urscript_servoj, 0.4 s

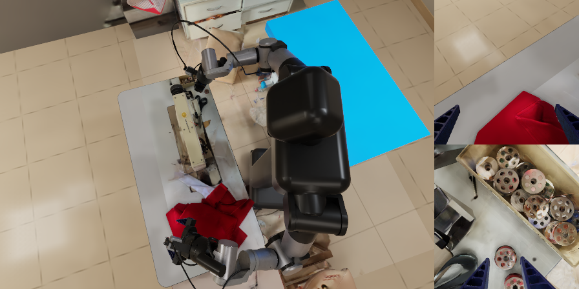R joints -19 -56 13 -91 135 -72 131, 397 -445 34, 33 -15 -93, -42 -91 0, 35. L joints -2 30 24 -125 47 74 102, 437 330 202, 78 -20 -59, -26 -97 -2, 103. Camera 260 203 1123, 2 -27 -96, -100 -5 0
servoj([-0.3287, -0.9847, 0.2349, -1.5798, 2.3567, -1.2619, 2.2841]) # right
rq_move(168) # right
servoj([-0.0425, 0.5227, 0.4183, -2.1901, 0.8249, 1.2875, 1.7856]) # left
rq_move(0) # left

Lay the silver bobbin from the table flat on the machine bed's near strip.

servoj([-0.0718, -1.0649, 0.1675, -1.8278, 2.4407, -1.0563, 2.3338]) # right
rq_move(167) # right
